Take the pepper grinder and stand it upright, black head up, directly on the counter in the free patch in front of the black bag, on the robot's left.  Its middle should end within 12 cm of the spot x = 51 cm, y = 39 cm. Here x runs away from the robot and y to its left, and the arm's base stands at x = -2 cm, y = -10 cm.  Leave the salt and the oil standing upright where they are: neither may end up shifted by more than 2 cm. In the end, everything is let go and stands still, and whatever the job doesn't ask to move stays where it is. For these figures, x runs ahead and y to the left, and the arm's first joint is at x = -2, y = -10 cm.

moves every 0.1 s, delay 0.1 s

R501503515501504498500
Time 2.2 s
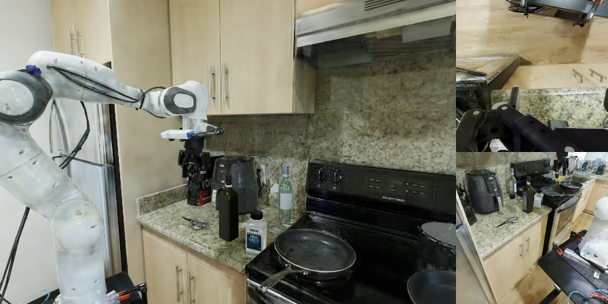C508 R467556453493599487424503565087e378487385

R502506530502508495500
R502506531503508495500
R503508539504509494500
R504509544505511493500
R504510549505513492500
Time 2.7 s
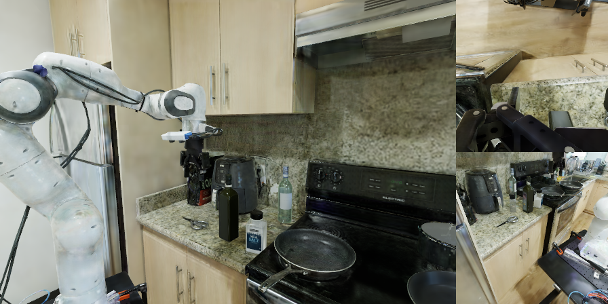C508 R467558461497599489429506571087e379486387

R503511553505514492500
R503511554505514492500
R504510554506514492500
R505509554506514492500
R506508555506514492500
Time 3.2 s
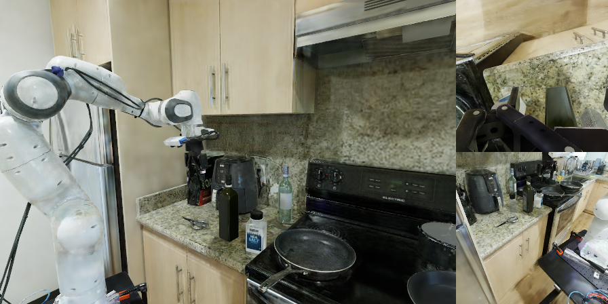C508 R468562479506600494442508581087e382485392

R506507554505514492500
R508507554505514492500
R509507554504514491500
R510507553504514491500
R511508554504514491500
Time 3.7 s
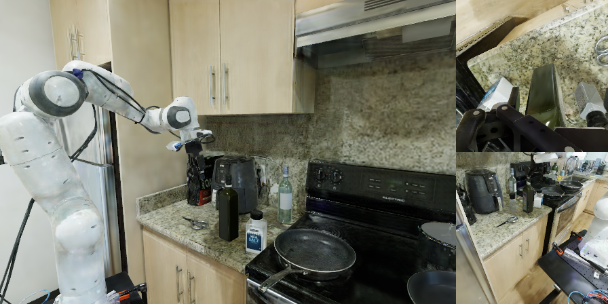C508 R468565495514599499456508589087e386484399

R512508554505514491500
R513508554505514491500
R515510553505514491500
R516511553505514491500
R518513553505513492500
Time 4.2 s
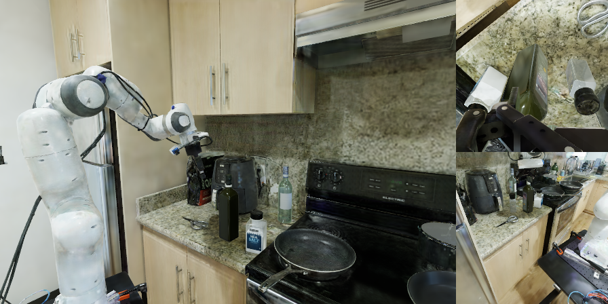C508 R469569514526597500473507596087e395485409

R521516551505513492500
R524518550506514492500
R526520549506514492500
R527523546506512493500
R527523542505510494500
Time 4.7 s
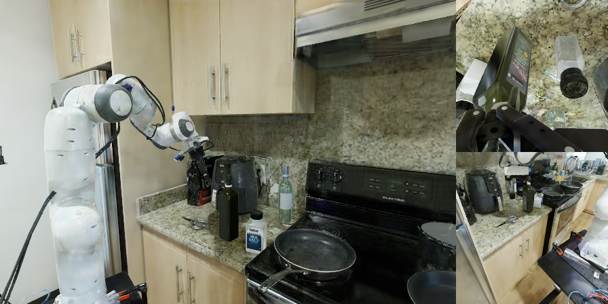C508 R475576529537593499490504599087e406488421

R525522537504508495500
R522518532504507496500
R516511524503505497500
R514508519503503498500
R513506515502502499500
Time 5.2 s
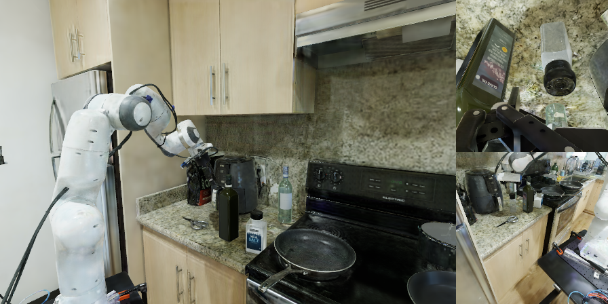C508 R482584539541591499499502600087e415493430

R513506513
R512506512
R511506511
R510506511
R510505511
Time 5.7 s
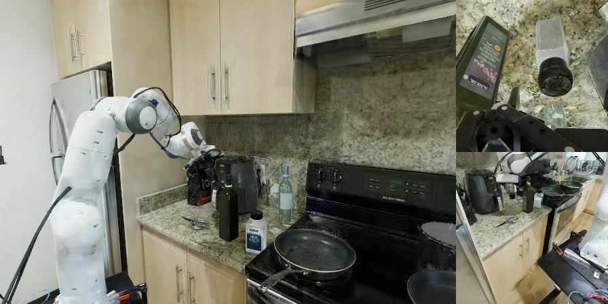C508 R485586541541591499500501600087e418495433

R510505511
R508503510
R506501509
R505500508
R504499507
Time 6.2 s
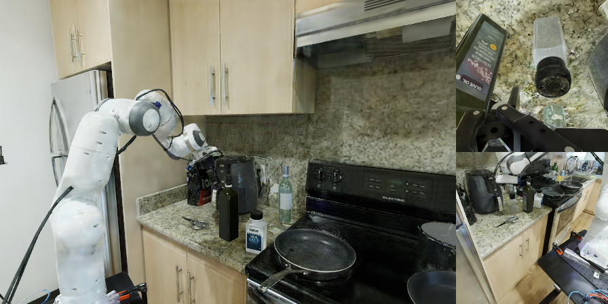C508 R487588543541591499500501600087e420496434

R503499505
R502500503
hold
hold
hold
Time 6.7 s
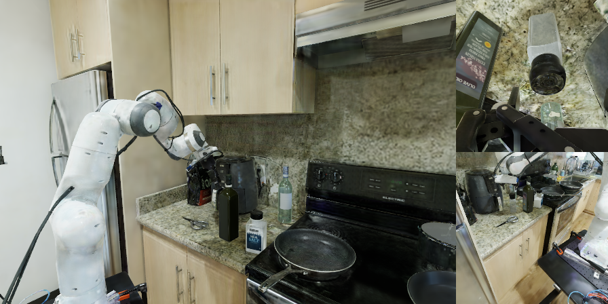C508 R488588544542591500500500600087e421497435

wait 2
R506509498
R513518496
R518529495
R521536494
R519538495
R516537495
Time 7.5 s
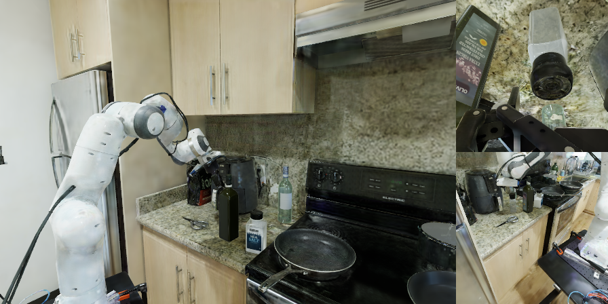C508 R494595543542591500501500600087e423499437

R512529497
R508521497
R504511498
R502504498
hold
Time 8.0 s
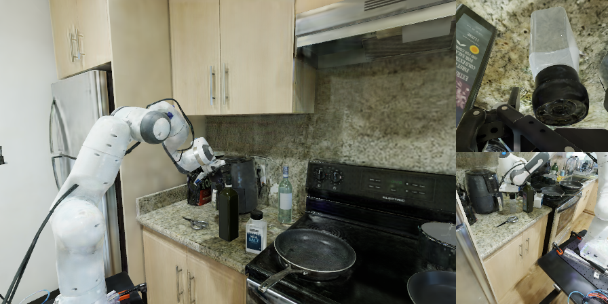C508 R498605543542591499500500600087e427503440

R501499498
R501499498500500499460
R501499498500500499460
R500499498500500500460
R499499498500500500460
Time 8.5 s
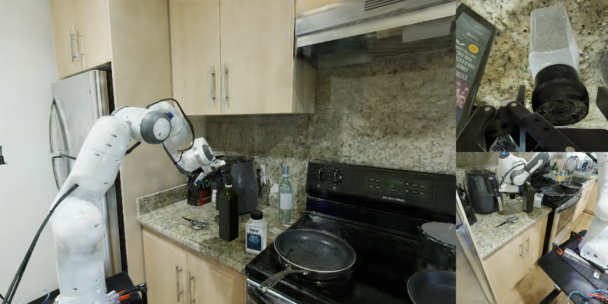C508 R498605543542591500500500600070e427503440

R499499498500500500460
R499500498500500500460
R499500498500500500460
R499500498500500500460
R499500498
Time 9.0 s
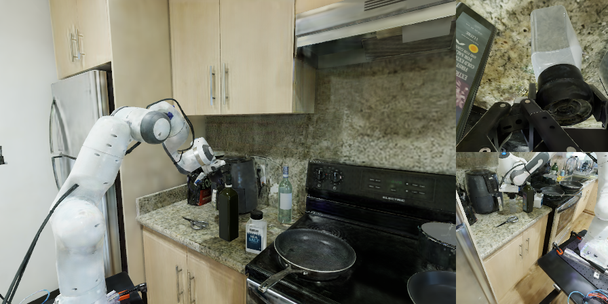C508 R498605543542591500500500600055e427503440

R499500498
R499500498
R499500498
R499493498
R499486498
R499475498
R498466498
R497461498
R496460496
R496471496497499502490
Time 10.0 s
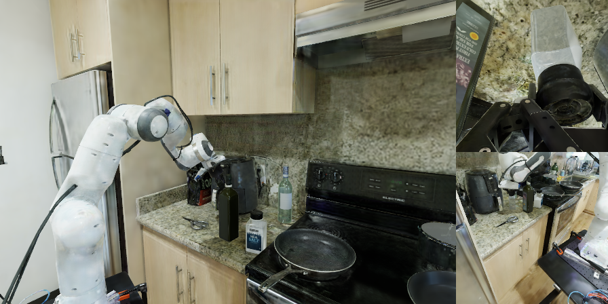C508 R499597543544590502501498600055e426500438

R497481497497499503490
R498491498497499503490
R498496498497499503490
R498497498497499503490
R497497499497499503490
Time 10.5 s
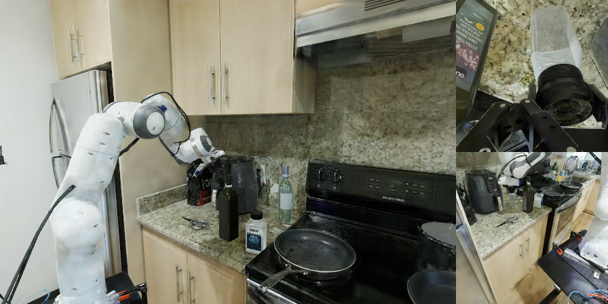C508 R498592543544590502501498600055e424499436

R498496500497499502490
R499495501
R500497502
R501499502
R501501502
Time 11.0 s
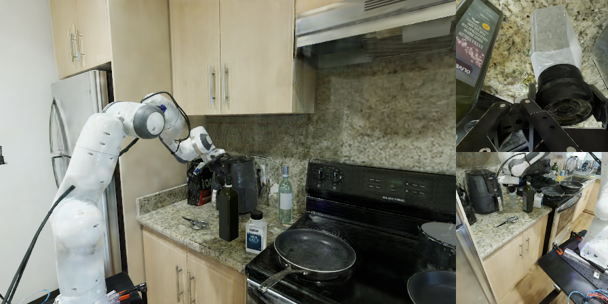C508 R498591542542591500500500600055e424499436

R500502501
R500503502
R500503502
R500502502
R500501502
hold
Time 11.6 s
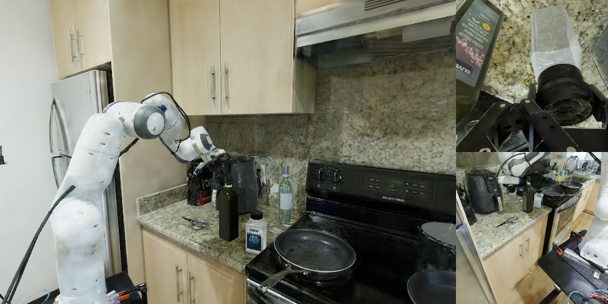C508 R498591542542591499500501600055e424499436

hold
hold
R486500501501495500490
R472500501501489500490
R458500501501484500490
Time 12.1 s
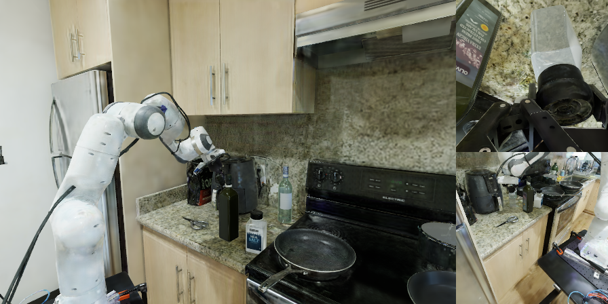C508 R497591543542591500499501600055e424499436

R449499498501480500490
R452497493501482499490
R452496492501482499490
R452496492501481499490
R456497493501482499490
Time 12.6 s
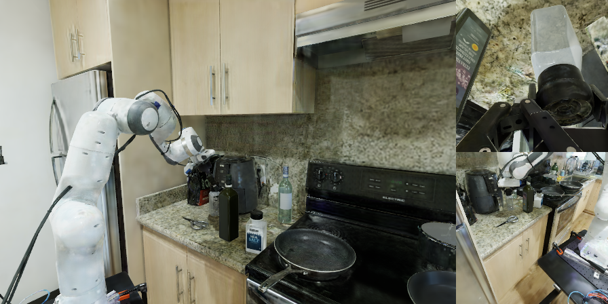C508 R481592547540591509477501597055e419495433

R455498496501482499490
R454498499502481499490
R457498500502482500490
R457498503502482500490
R457497506501481499490
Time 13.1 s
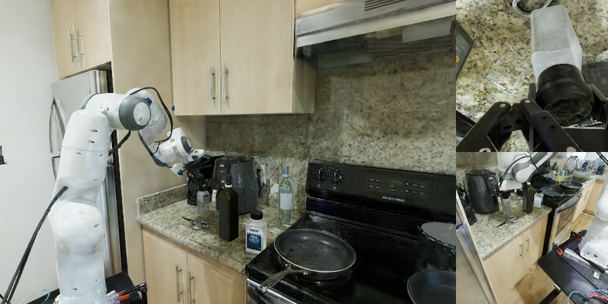C508 R465592550537591518456500590055e413492430

R461497506501482499490
R460497510502482499490
R460498513502481499490
R464498512502483499490
R463499515502482500490
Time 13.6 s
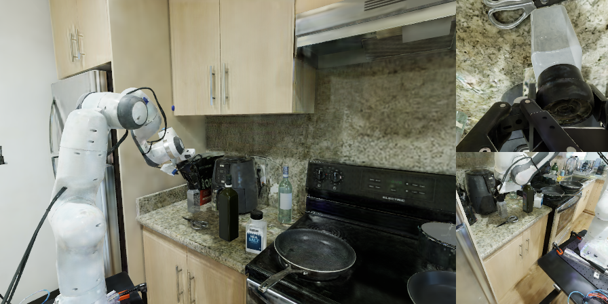C508 R452591556533591525439501579055e411492430

R462499518502481500490
R465501518502482500490
R464502521502482500490
R463502525502481501490
R466501525502482501490
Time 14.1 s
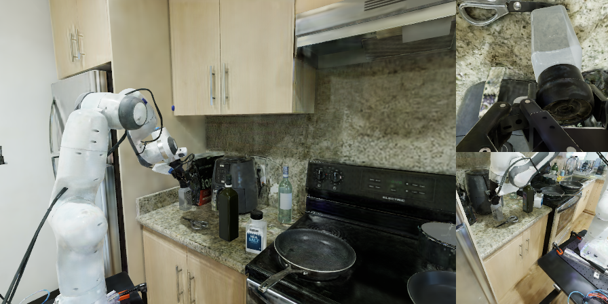C508 R437591563527591532422501563055e410492431

R465501528502481501490
R464500530502481501490
R466500528502482502490
R465506529502487502490
R467510529502492501490
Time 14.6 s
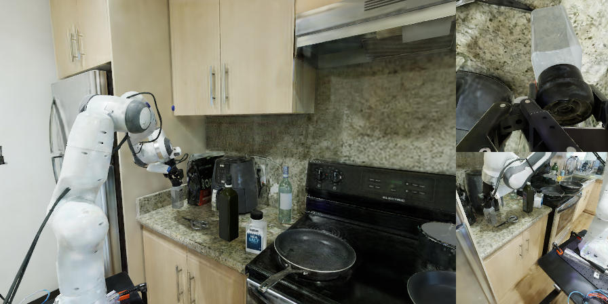C508 R423591572519591536411501545055e411494436

R469513528502495501490
R478518522502497500490
R488521516
R496520510
R499515508502502499490
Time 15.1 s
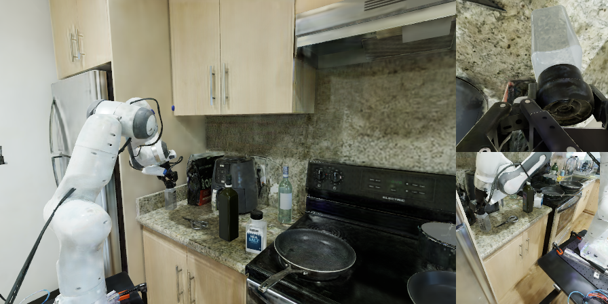C508 R413597578515592537408500538055e412498442

R500511506503502500490
R500508506504501500490
R500508505504501500490
R501508504504501499490
R500508504504501500490
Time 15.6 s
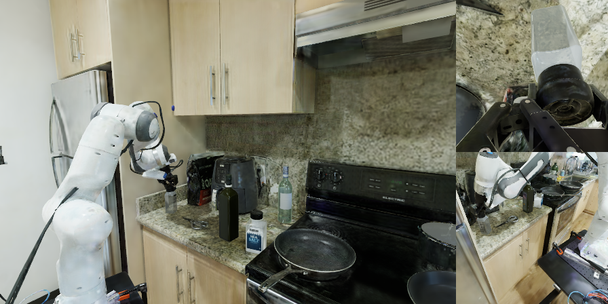C508 R413602579516592536408500539055e413501445

R499508504504501500490
R499506503503501500490
R499504503503501500490
R499501503504501500490
R499499503504501500490
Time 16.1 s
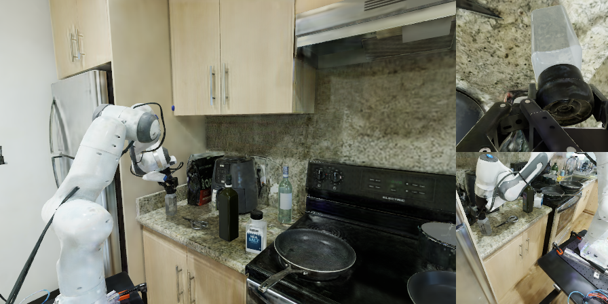C508 R413605579516592536408500539055e414502447

R499499503504500500490
R499499503503500500490
hold
hold
hold
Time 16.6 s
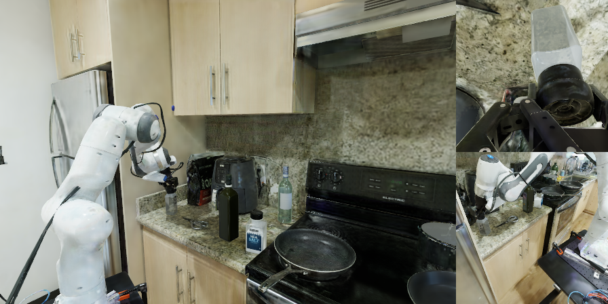C508 R413605581516591538408499539055e414502447

R500501498
R500501497
R500500497
R500500498
R500499498
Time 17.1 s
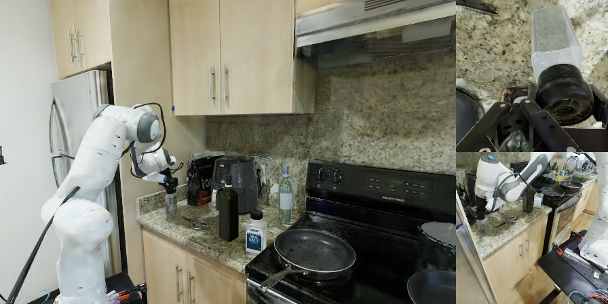C508 R413605580516591539408499539055e414502447

R501498498
R501498498
R501498498
R501498498
R501498498
R501498498
R501499498
R501499499
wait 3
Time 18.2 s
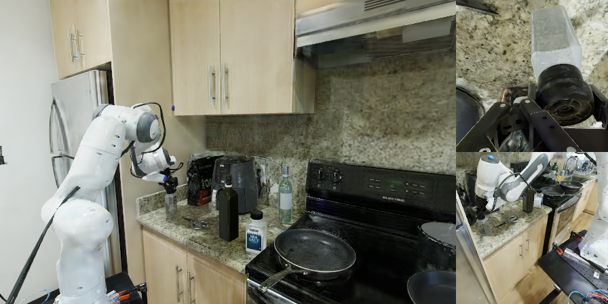C508 R413605580516591539408499539055e413502447

R500500500500500500533
R500500500500500500533
R500500500500500500533
R500500500500500500525
R500501500500500500515
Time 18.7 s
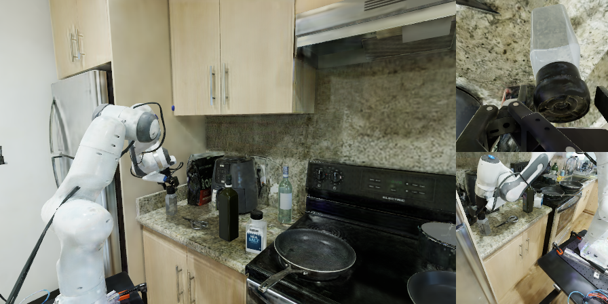C508 R413604580516591539408499539072e413502446

R500502499500500500506
R500502499
hold
hold
hold
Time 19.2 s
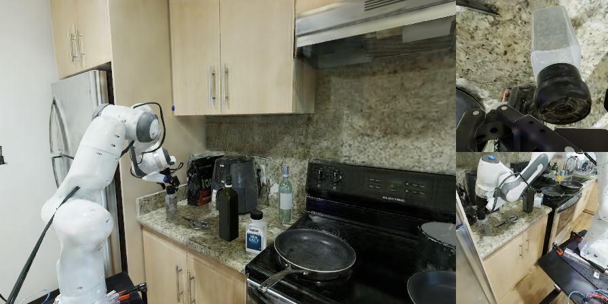C508 R413605580516591539408499539088e413501446

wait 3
R498490496
R496480492
R493464485
R490451478
R489445472
R490444467497499499500
R493461472496499498500
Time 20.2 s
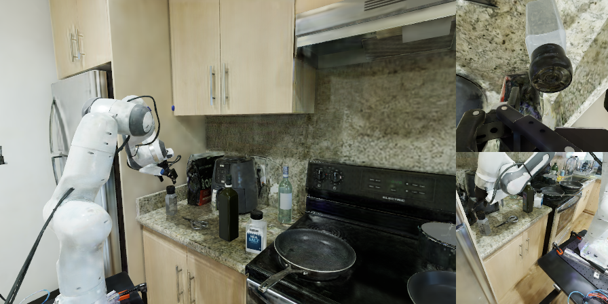C508 R410591577515590542409497540088e409496439

R496479478496499498500
R498494485496499499500
R499503490496498500500
R499504494496498501500
R499502496496498501500
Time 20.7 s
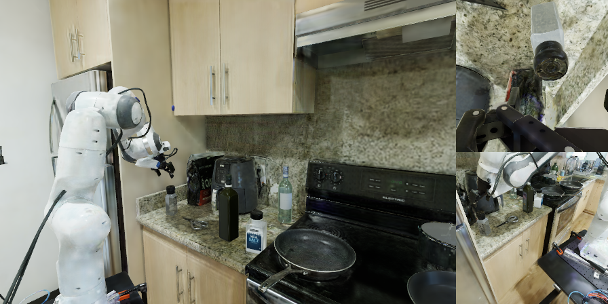C508 R410583572517589541409499541088e404491431

R498500498497499501500
R498498500
R498497502
R500497503
R501497503
